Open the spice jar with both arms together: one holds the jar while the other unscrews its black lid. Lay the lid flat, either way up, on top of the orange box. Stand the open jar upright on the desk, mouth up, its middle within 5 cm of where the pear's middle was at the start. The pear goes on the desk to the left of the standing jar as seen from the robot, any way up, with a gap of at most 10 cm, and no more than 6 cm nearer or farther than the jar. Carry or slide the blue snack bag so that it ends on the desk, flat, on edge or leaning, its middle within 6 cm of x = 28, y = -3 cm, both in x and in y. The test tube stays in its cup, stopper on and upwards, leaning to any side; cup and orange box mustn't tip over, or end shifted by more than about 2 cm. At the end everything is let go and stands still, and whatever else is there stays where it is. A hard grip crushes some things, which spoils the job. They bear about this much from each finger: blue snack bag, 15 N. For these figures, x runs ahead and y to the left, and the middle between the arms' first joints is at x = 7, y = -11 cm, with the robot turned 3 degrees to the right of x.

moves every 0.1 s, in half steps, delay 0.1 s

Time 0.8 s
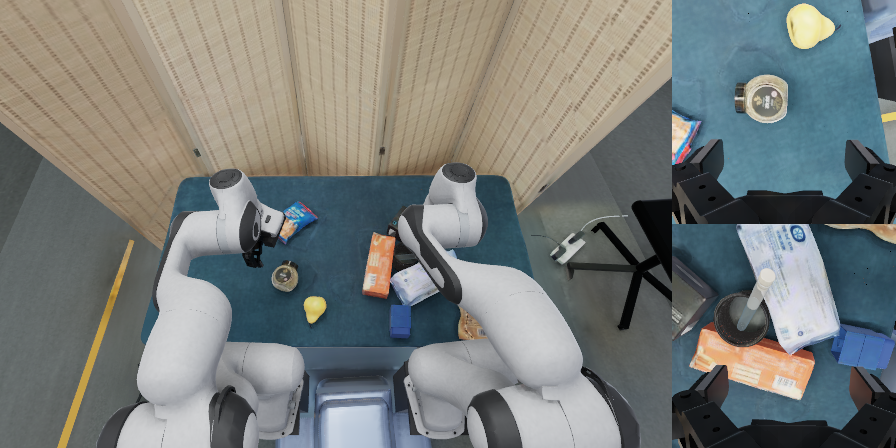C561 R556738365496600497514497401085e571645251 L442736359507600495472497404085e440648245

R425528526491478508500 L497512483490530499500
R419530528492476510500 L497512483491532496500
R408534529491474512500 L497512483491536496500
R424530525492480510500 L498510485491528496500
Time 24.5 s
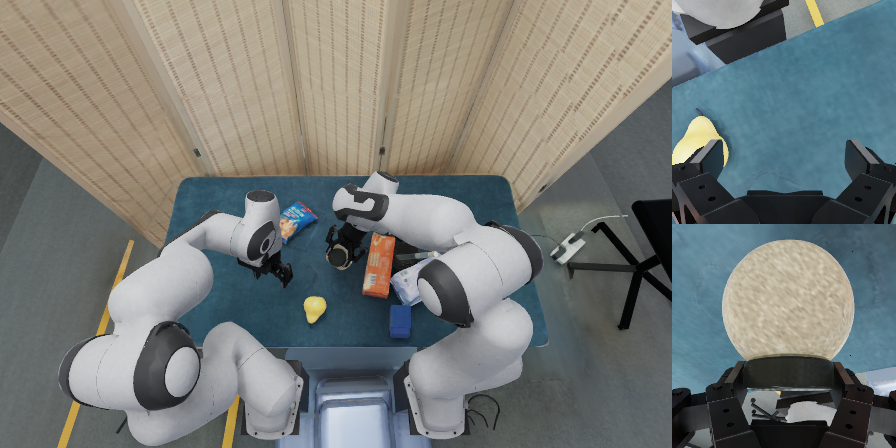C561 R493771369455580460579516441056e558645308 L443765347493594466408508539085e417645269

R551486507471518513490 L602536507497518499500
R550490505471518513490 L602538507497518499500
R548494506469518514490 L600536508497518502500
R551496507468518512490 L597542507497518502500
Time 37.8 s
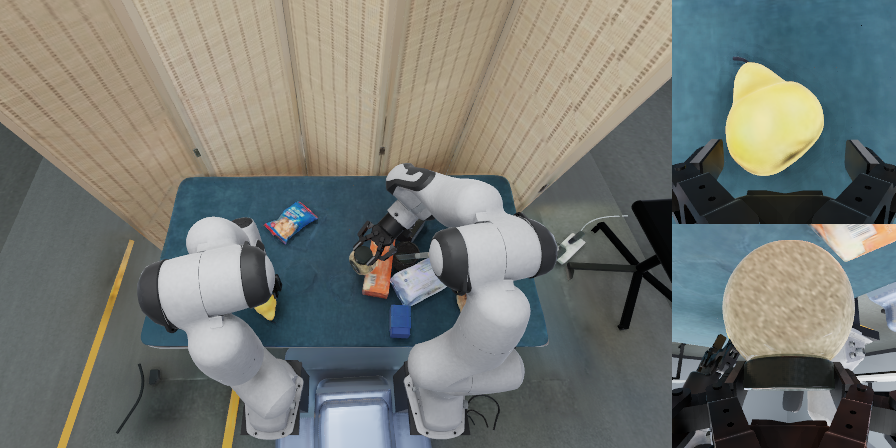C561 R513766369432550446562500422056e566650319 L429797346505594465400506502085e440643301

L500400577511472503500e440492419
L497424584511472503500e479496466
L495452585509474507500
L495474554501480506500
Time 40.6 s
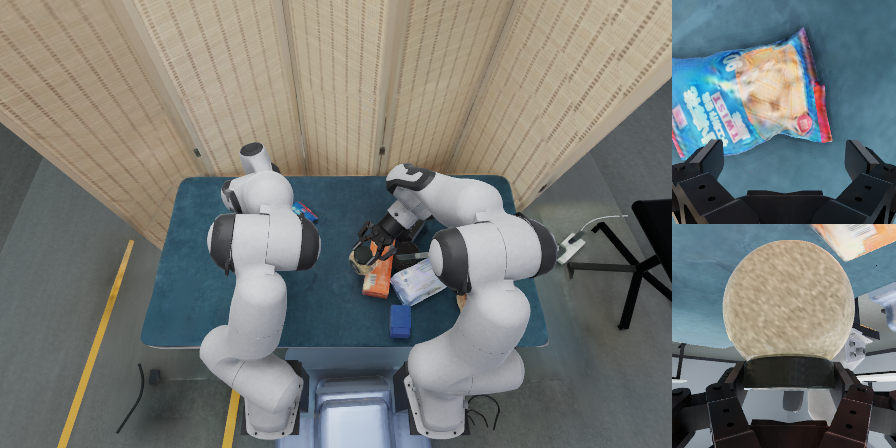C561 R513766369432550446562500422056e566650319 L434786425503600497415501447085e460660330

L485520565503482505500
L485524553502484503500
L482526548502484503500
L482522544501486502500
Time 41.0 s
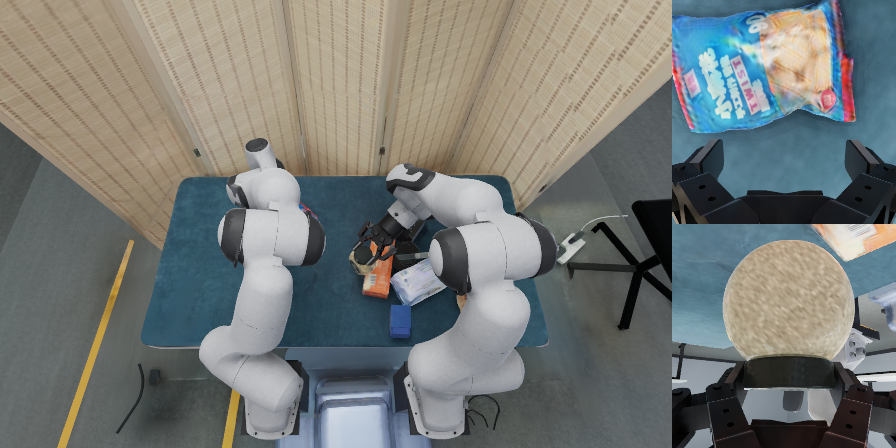C561 R513766369432550446562500422056e566650319 L435789433501600499419500442085e462666336

L483518541501486502500
L482510532501488502500
L483506529501490502500
L485506525501492502500
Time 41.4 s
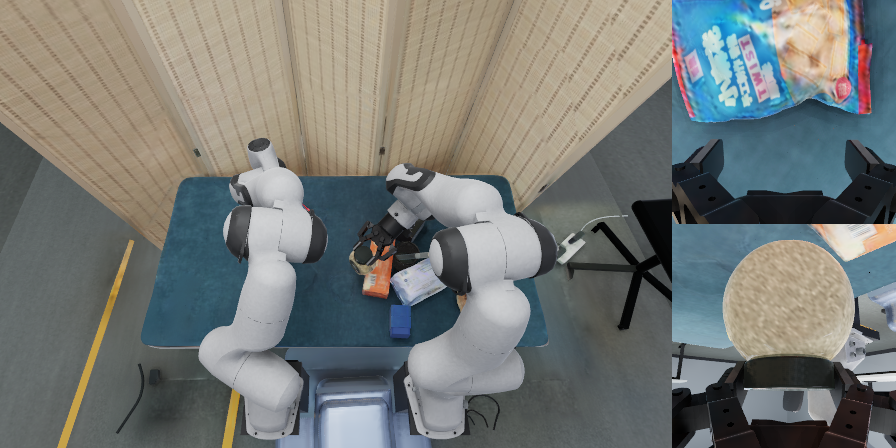C561 R513766369432550446562500422056e566650319 L434792437500600500420500440085e463670339

L485506525502492499500
L484508524502492499500
L484508524502492499500
L482504520500492500500
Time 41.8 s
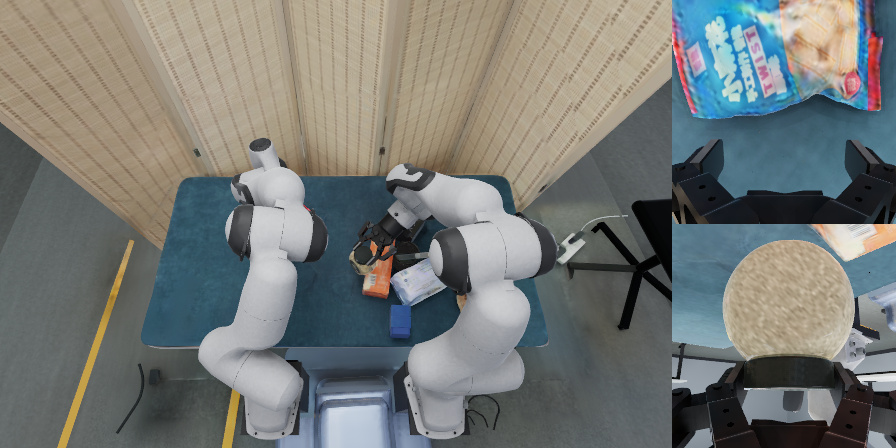C561 R513766369432550446562500422056e566650319 L435794439500600500420500440085e463672341

L483500517500492500500
L483496515500492500500
L485494514500492500500
L486492511500492500500
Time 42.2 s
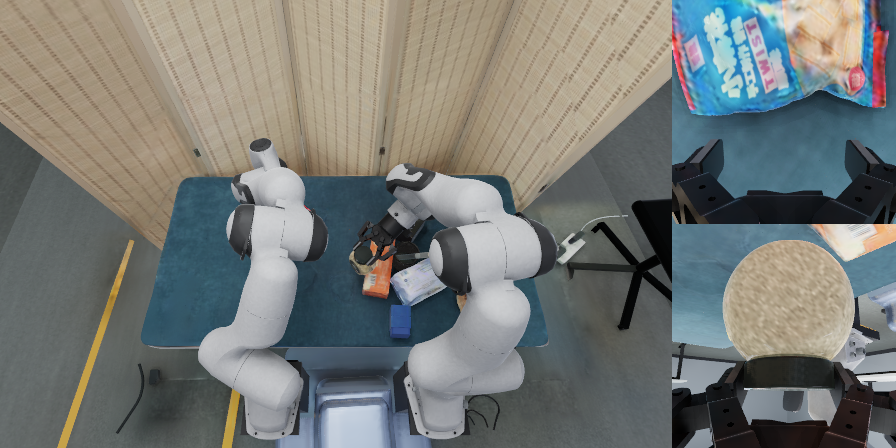C561 R513766369432550446562500422056e566650319 L434796440500600500420500440085e463673342

L486492511500492500500
L486494508500494500500
L490496503
L495498499
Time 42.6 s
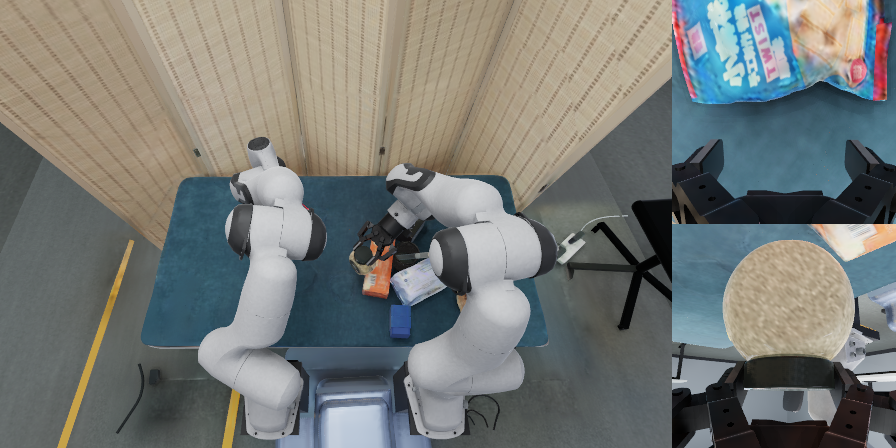C561 R513766369432550446562500422056e566650319 L433795441500600501422501437085e462673342

hold
L502500496
L502500496
hold
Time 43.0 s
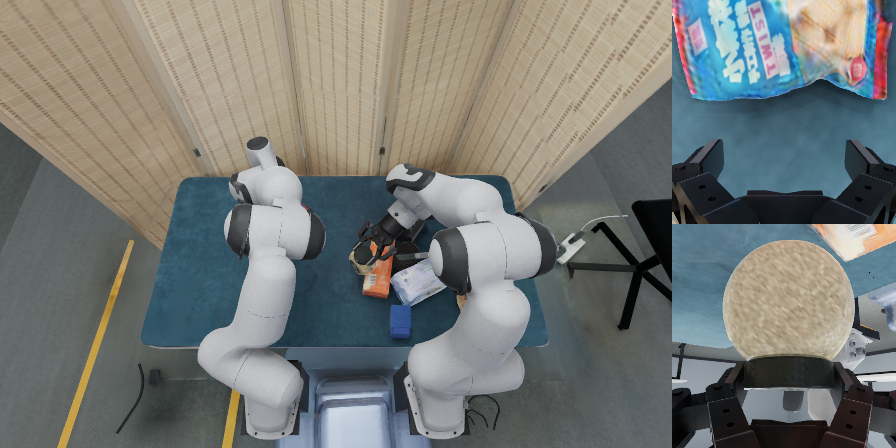C561 R513766369432550446562500422056e566650319 L433795441501600501423501437085e462673342

hold
hold
hold
hold
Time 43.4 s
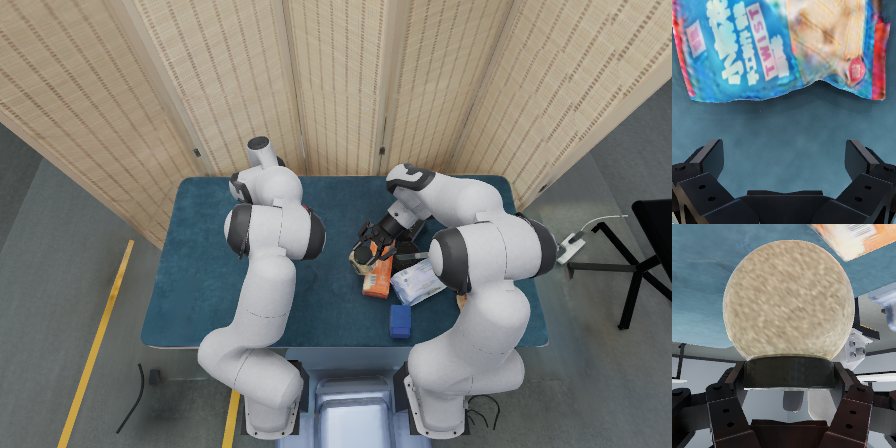C561 R513766369432550446562500422056e566650319 L433795441500600500422500437085e462673342

L498510501500500500488
L499520503500498500488
L499540505500498500491
L502556511
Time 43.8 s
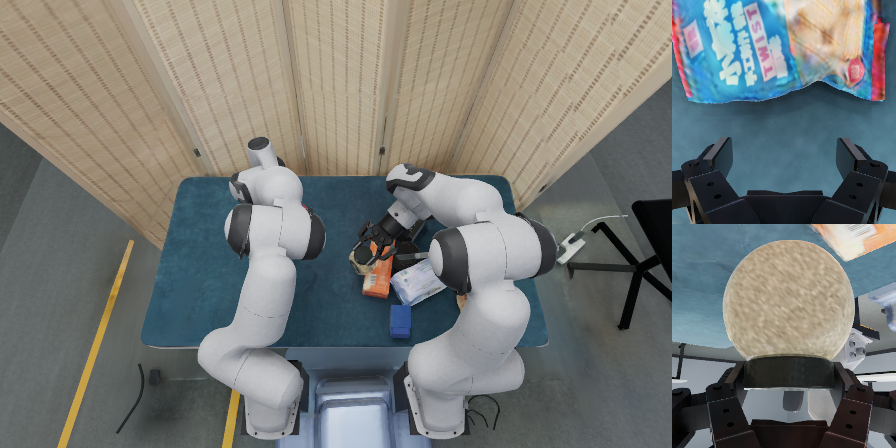C561 R513766369432550446562500422056e566650319 L432796441500600499422499437073e462674343

L501558513
L500556519
L505538513506498499500
L512520504508496498500
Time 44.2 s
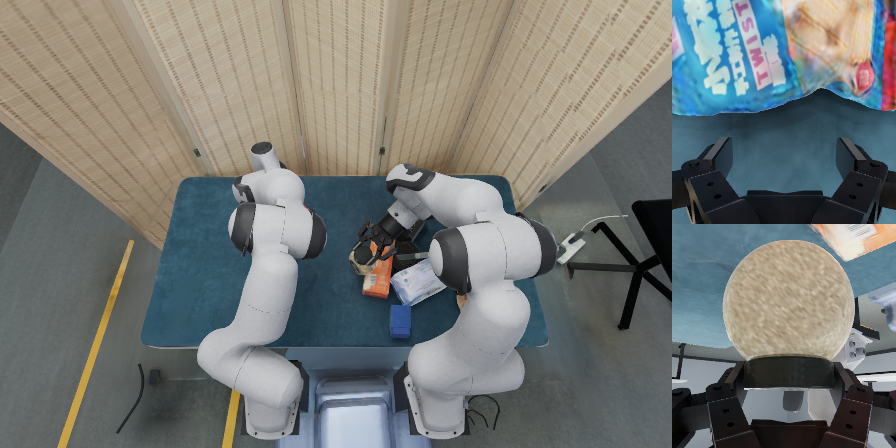C561 R513766369432550446562500422056e566650319 L432803440499600497422497437073e462678346

L525508492508500498500
L534500479510502497500
L549500461508512498500
L559496443507522496500
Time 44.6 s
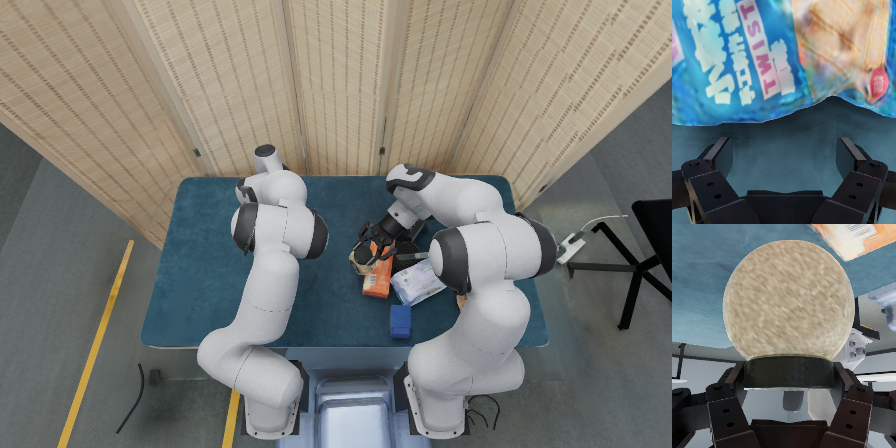C561 R513766369432550446562500422056e566650319 L435806440498600497422497438073e463679346

L568492427506534494500
L570486414506542494500
L552484424506536494500
L544482413505530497500
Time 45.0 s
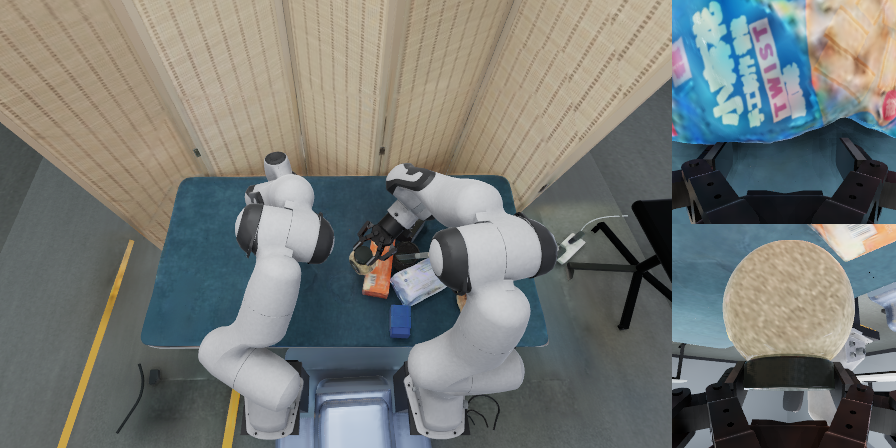C561 R513766369432550446562500422056e566650319 L444807433499600498414498449073e467675342

L537482406505524497500
L532482409505520497500e485432444
L534484401505520497500e481430441
L535482395505522497500
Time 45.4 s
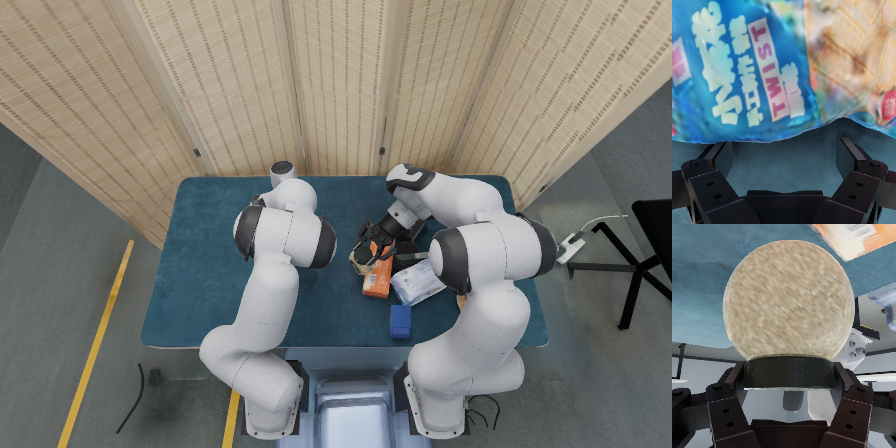C561 R513766369432550446562500422056e566650319 L450807424499600498409498458073e468670337

L530482403505520497500
L531482395505518497500
L533482392505516497500
L528482399505514497500
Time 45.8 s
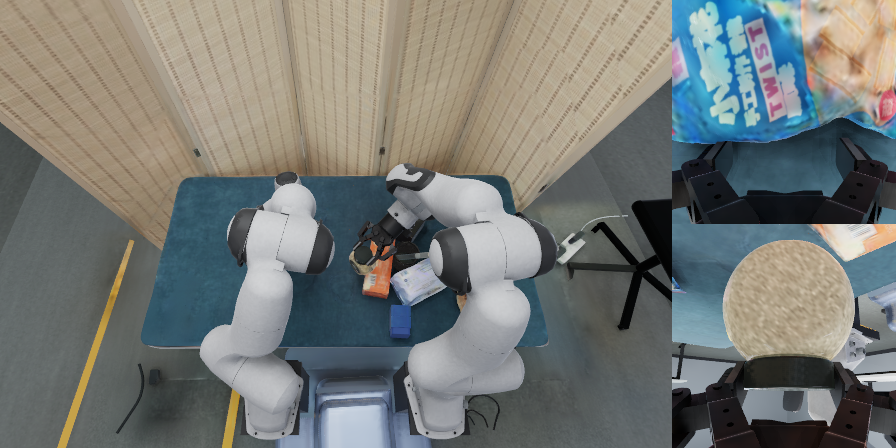C561 R513766369432550446562500422056e566650319 L454807413499600498407498464073e467664332

L528482395505512497500
L528482392506510499500
L523484402506508499500
L526484396506506499500
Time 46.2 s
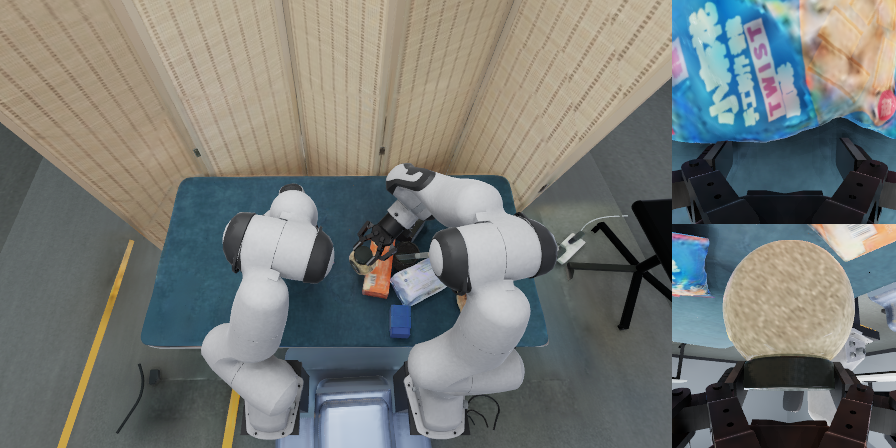C561 R513766369432550446562500422056e566650319 L459807401499600498405499467073e467659326

L527484393505504497500
L523484402505504497500
L524484397505500497500
L524484392506496499500
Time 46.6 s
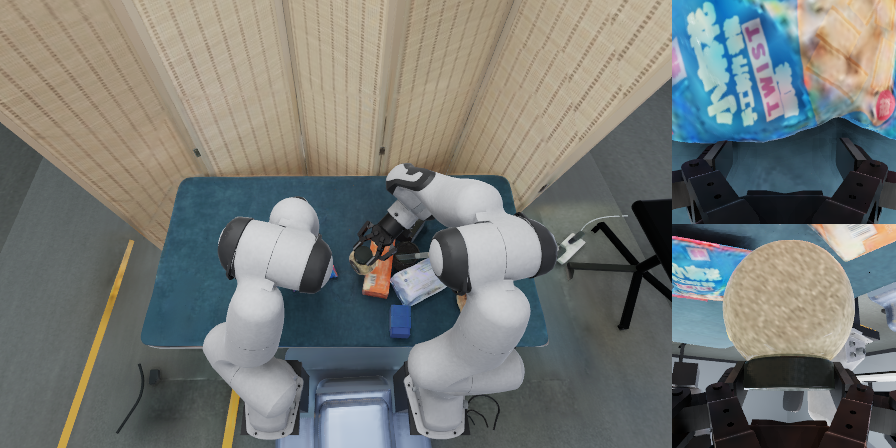C561 R513766369432550446562500422056e566650319 L462807389499600498405499470073e466655320

L522484401506494499500
L523484395506492499500
L522484393505492497500
L519484403505492497500
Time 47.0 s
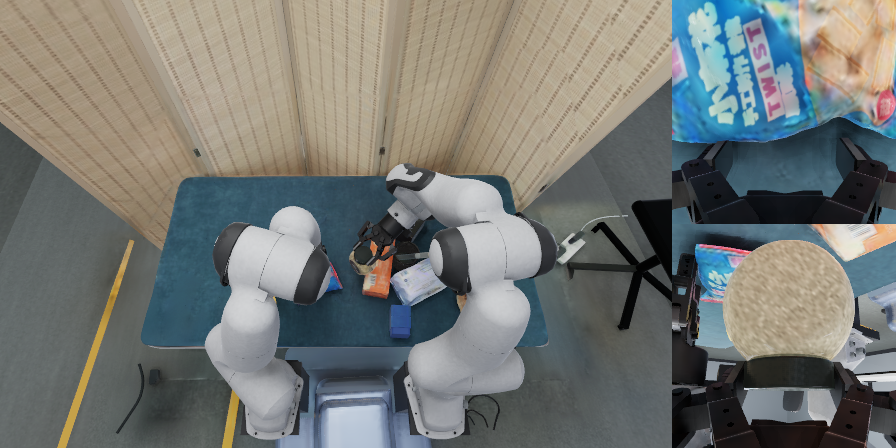C561 R513766369432550446562500422056e566650319 L467807377499600498406498467073e466651315

L518484398505490497500
L521484394505488497500
L517486404505488497500
L516486399501480495500
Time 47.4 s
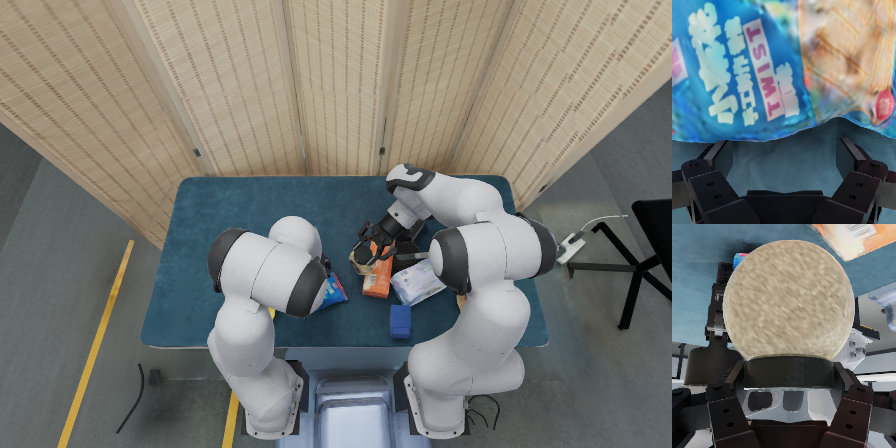C561 R513766369432550446562500422056e566650319 L470807365499600498407498462073e465649309

L516486395496470493500
L509486418498474492500
L513486420490474487500
L516486418481474481500
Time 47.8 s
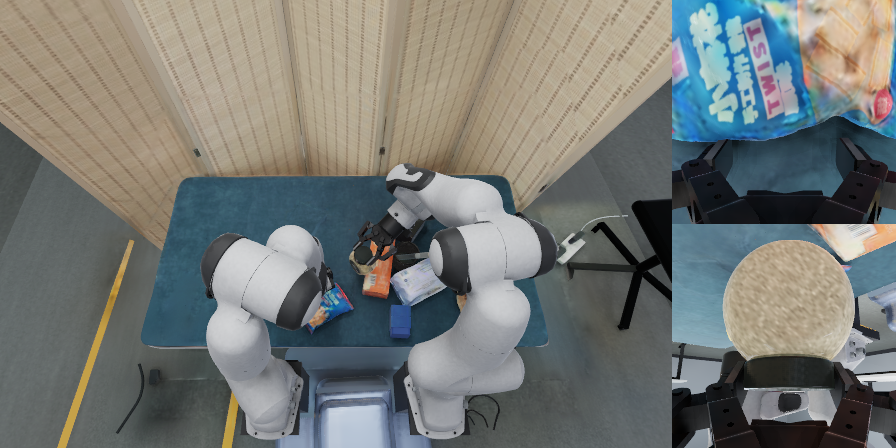C561 R513766369432550446562500422056e566650319 L473806354500600495412498452073e463646305

L521488415472472477500
L524488416469474472500
L524488423469476467500
L524488432468478466500
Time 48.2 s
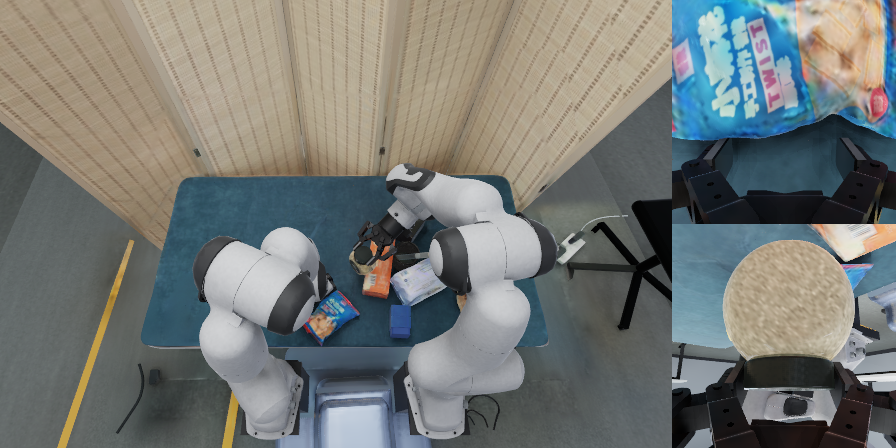C561 R513766369432550446562500422056e566650319 L476806344511598481421497439073e460645303

L523488444473480467500
L523488456477484469500
L516490472487490478500
L509494483495496484500
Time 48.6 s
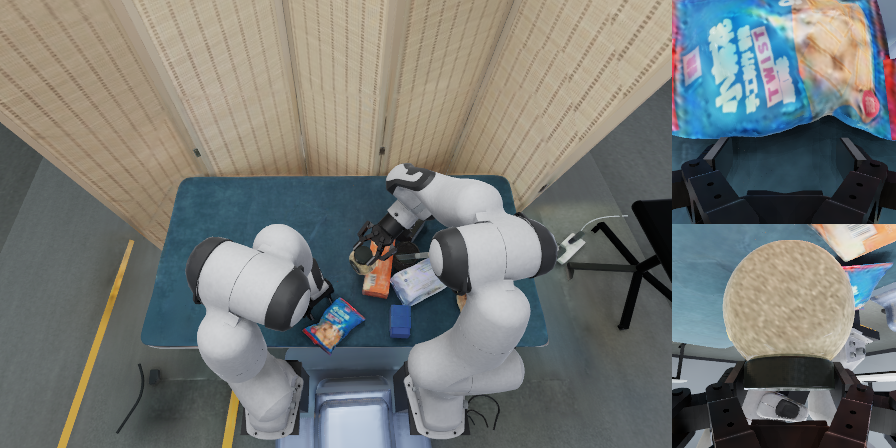C561 R513766369432550446562500422056e566650319 L479805336526591469427497431073e458645303

L504496491499498491500
L502498492502500492500
L496488498503500493512
L489478502503500493512
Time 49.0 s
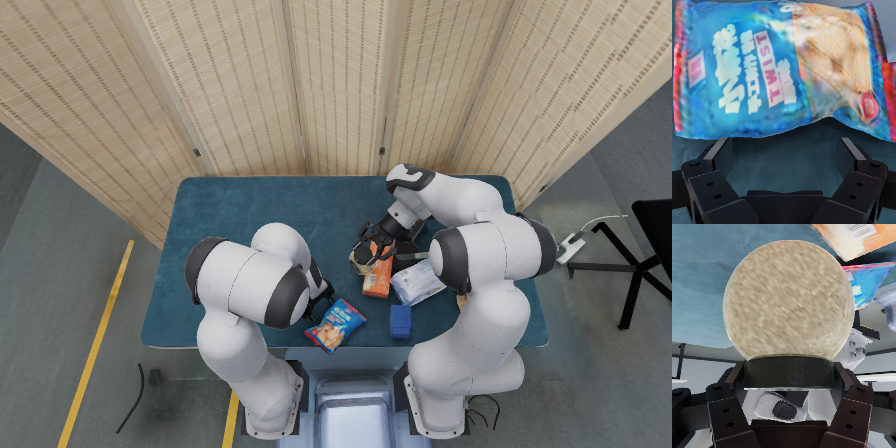C561 R513766369432550446562500422056e566650319 L480805335529590467428498430074e457645303

L479460512501500495509
L470442520
L471438522
L478438518501498495500
